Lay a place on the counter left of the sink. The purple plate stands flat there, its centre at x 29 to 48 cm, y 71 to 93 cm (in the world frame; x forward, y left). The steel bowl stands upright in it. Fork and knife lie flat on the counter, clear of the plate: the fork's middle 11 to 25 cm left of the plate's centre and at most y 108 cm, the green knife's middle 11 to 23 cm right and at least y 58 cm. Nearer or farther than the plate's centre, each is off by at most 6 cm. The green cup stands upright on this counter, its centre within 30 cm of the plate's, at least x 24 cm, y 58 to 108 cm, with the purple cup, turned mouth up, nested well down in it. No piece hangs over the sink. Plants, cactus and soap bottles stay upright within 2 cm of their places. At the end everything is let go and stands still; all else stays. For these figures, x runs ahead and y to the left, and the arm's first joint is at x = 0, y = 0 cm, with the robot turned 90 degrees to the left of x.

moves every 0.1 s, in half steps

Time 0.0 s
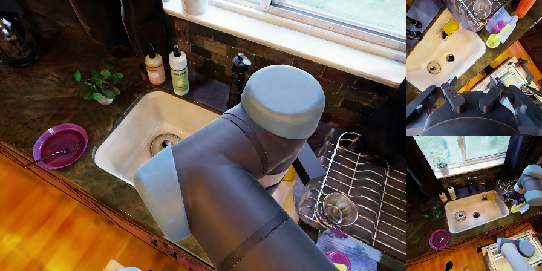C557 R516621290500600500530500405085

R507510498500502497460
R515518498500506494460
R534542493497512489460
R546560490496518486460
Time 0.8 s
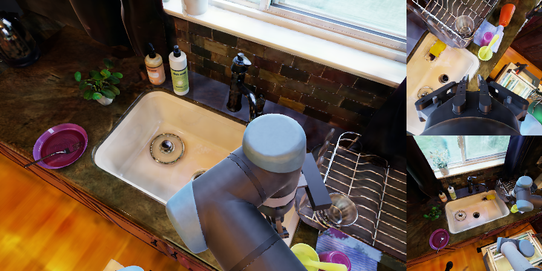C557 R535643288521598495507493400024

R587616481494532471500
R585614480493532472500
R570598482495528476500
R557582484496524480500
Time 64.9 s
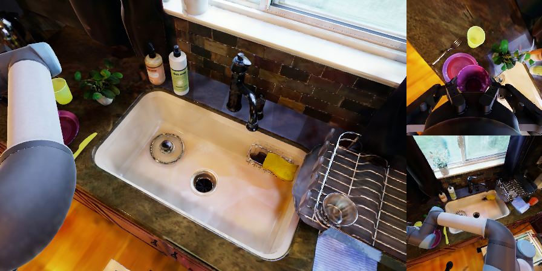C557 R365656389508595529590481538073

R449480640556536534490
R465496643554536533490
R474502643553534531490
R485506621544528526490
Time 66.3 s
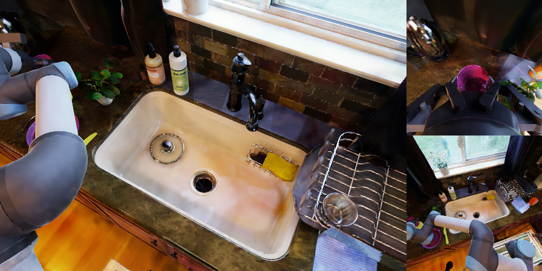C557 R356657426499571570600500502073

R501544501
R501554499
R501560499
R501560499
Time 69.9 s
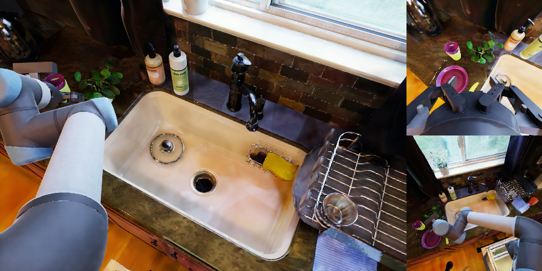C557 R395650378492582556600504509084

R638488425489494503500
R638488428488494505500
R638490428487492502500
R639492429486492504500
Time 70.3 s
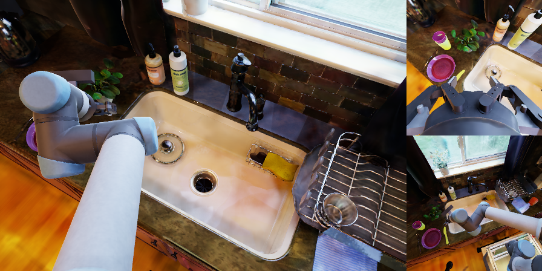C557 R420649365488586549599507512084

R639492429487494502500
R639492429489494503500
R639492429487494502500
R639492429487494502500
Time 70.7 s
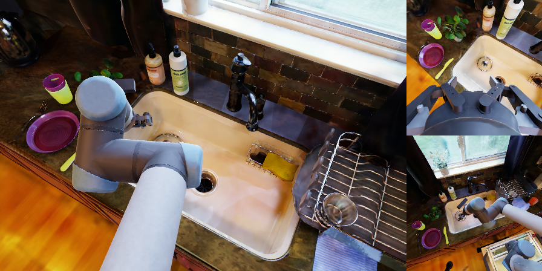C557 R446648352485590541598510515084

R638492428486494504500
R638492428489494503500
R638492428488494505500
R638492430487494502500
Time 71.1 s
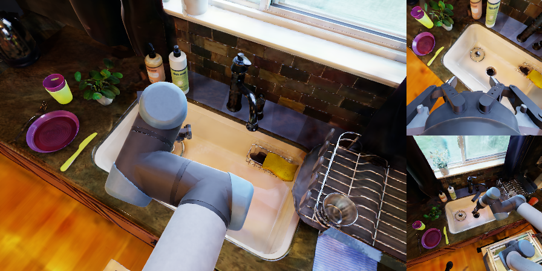C557 R471647339482593533598513518084

R638492430487494502500
R638492430487494502500
R639490429489494503500
R639488432489494503500
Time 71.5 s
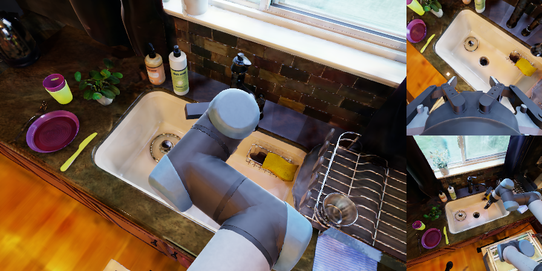C557 R496646326479595524597517520084

R642490434487494502500
R643492437487494502500
R646498443487494502500
R649502448487494502500
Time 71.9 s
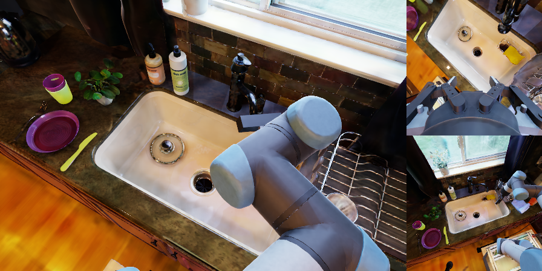C557 R522646315476596516595520522084

R652508459487494502500
R653512465487494502500
R654518475487494502500
R653520479487494502500
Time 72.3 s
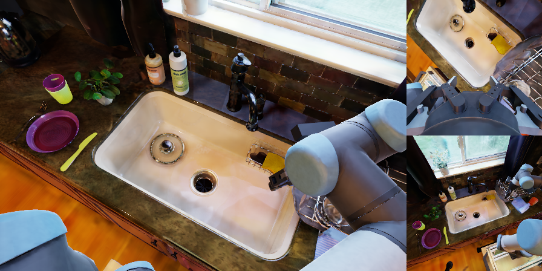C557 R550649309474596507594523524084

R655524486487494502500
R655526489487494502500
R655530492487494502500
R653528492487494502500
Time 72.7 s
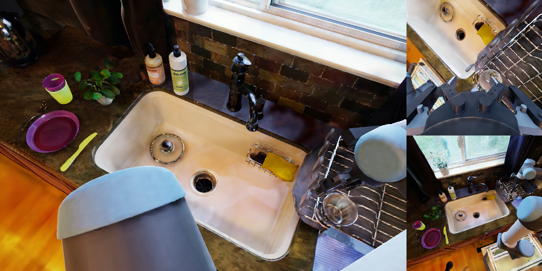C557 R577654307473596498593527525084

R630524493489494503500
R610520494490494502500
R573514496493496502500
R551508497
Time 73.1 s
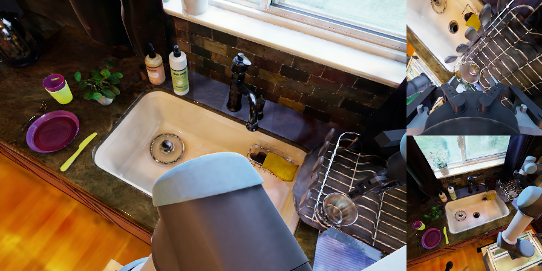C557 R595657306472596492592529527084

R521502500
R508500500
hold
hold
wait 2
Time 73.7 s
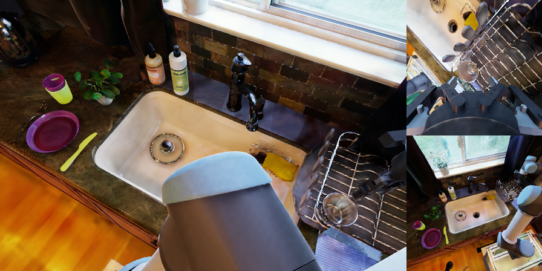C557 R597658306472596492592530526084

R503508500500500500460
R503520500500500500460
R506544500500500500460
R506562497500500500460
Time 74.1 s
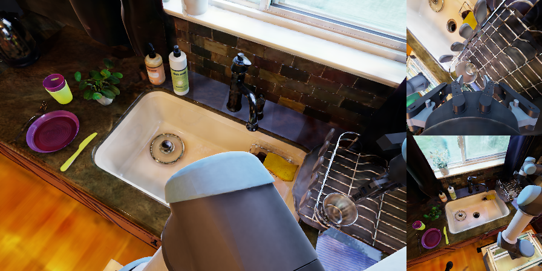C557 R598662306472596492592529526048

R503568497500500500473
R498562496500500500482
R493550496500500500492
R491542495
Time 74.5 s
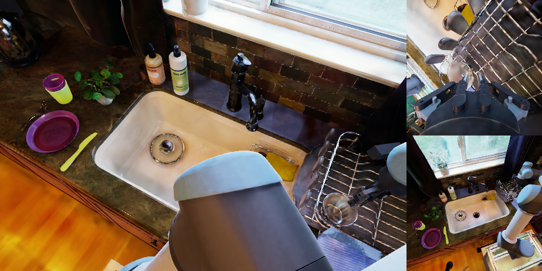C557 R598672305472596492592529527026

R490534496
R491528498
R496518499
R497510500
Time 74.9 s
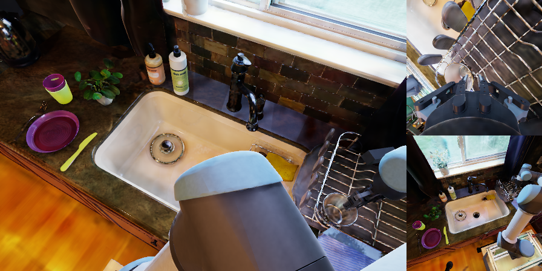C557 R597676305472596492592529527026

R499504499
R499504499
hold
hold
hold
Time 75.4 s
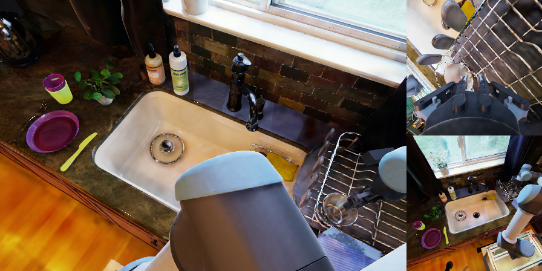C557 R597676304472596492592529526026

R499500501499500501474
R499500501499500501474
R500500500500500500474
R500500500501500499490
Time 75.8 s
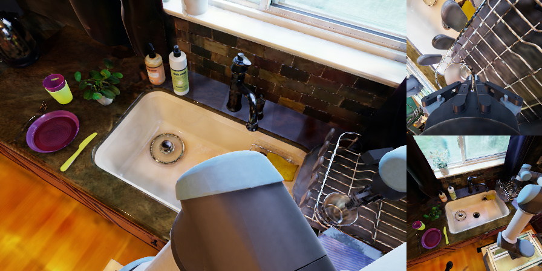C557 R596676305472596491592529526006

R500498500500500500494
R500498500500500500494
R500486500500500500494
R501474501
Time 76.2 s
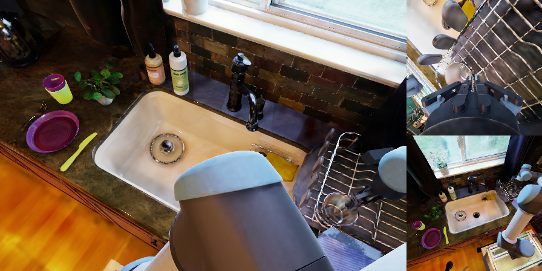C557 R596675304472596492592529527006

R500440500
R500414500
R497398492
R494400486
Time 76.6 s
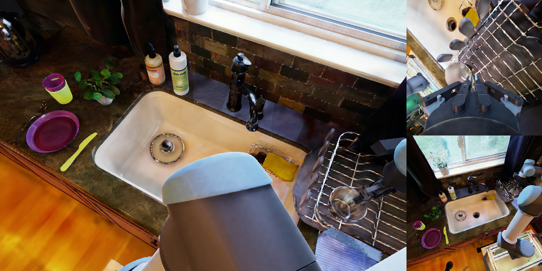C557 R596662304471595491592530526006

R493424483
R494444486
R497472492
R500482497
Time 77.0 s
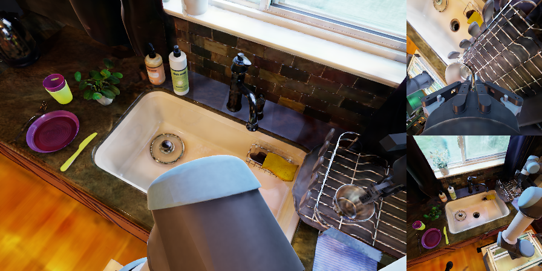C557 R594654302472595491592530526006

R503492500
R503492500
R501494499
R501494499
R500494500
R500496500
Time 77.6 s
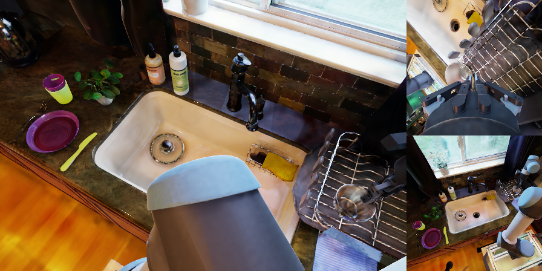C557 R595654302472596492592529527006

hold
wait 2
R490494493
R479490484
R453480466500502500494
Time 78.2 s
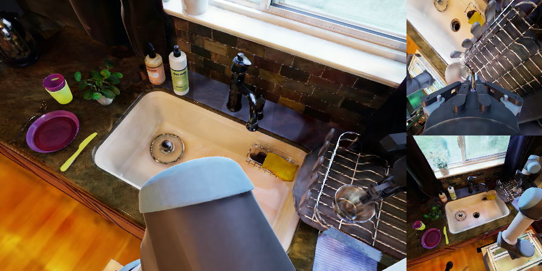C557 R592652300472596492592529526006

R434472451499504501494
R397468447499506501494
R373468453500506500494
R352480485500508500494
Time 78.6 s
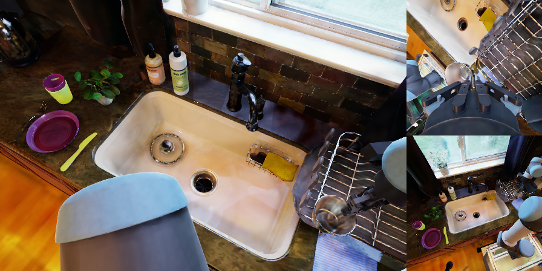C557 R574646291472596492593529523006

R349490515500508500494
R353504550500508500494
R355512563501506501494
R358516571501506501494
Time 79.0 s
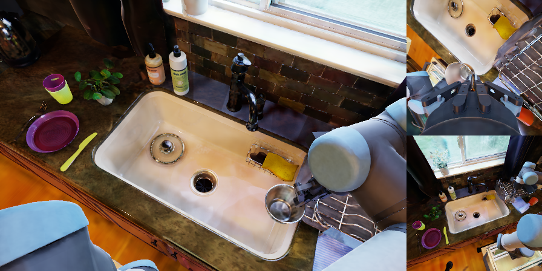C557 R548646299472596494594529519006

R358516571
R359516570500506500494
R358516571499506501494
R358516571499508501494
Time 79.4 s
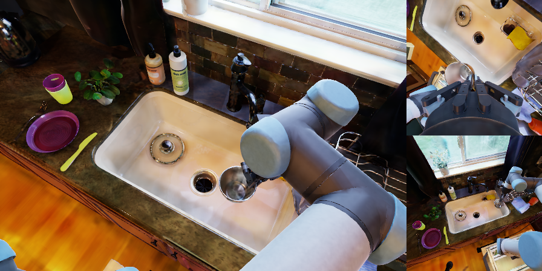C557 R522648312471596495594529516006

R358516571499506501494
R359516570500506500494
R359516570500506500494
R359516570500506500494
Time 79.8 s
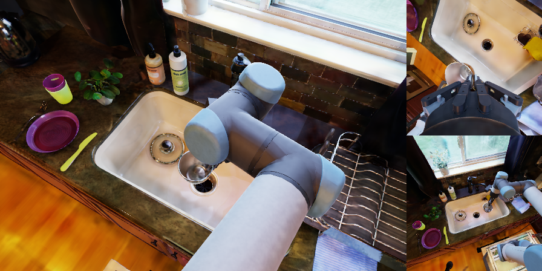C557 R497650325472596496595529512006

R358518568499506501494
R358518568500506503494
R356518570500506503494
R358516571500506500494
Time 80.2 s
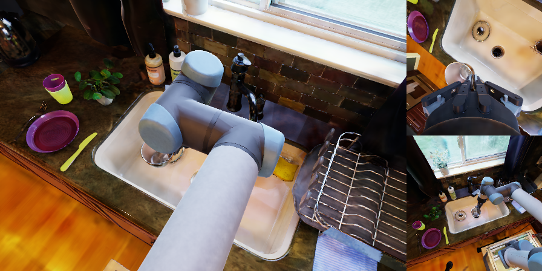C557 R472653338471596497595529508006

R359518573500506500494
R361516571500506500494
R359516573499506501494
R358516571499506501494
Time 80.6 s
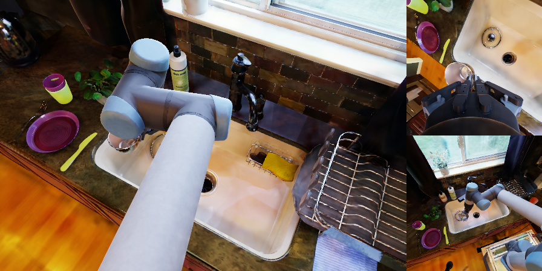C557 R447655350471596498596529505006

R358518571499506501494
R359522567500506500494
R358526566500506500494
R357532563500506500494
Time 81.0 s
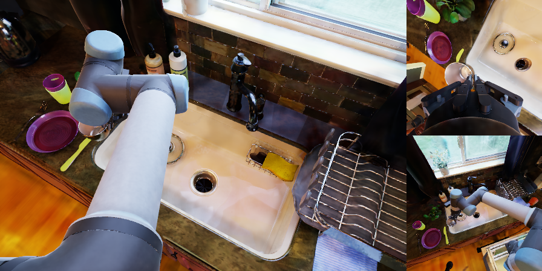C557 R421658363471596500596529501006

R357536560499506501494
R357542557499506501494
R355546553500506500494
R355548550500506500494
